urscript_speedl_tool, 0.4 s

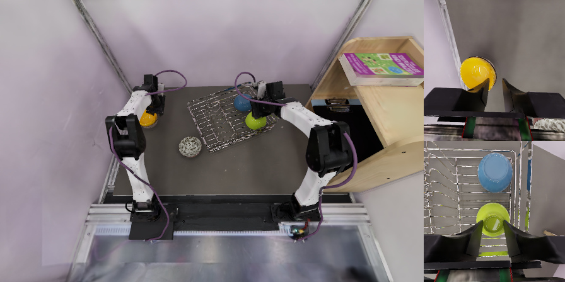R 206 733 579, -26 73 63, 92 -1 39, 51. L -327 760 611, -18 87 45, 98 22 -3, 31. Camera 854, -3 87 49, 100 4 0

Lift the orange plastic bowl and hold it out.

speedl(in_tool([-0.020, 0.009, 0.004, 0.00, 0.01, 0.00]), a=5) # right
rq_move(157) # right
speedl(in_tool([0.001, 0.000, 0.000, 0.00, 0.00, 0.00]), a=5) # left
rq_move(165) # left
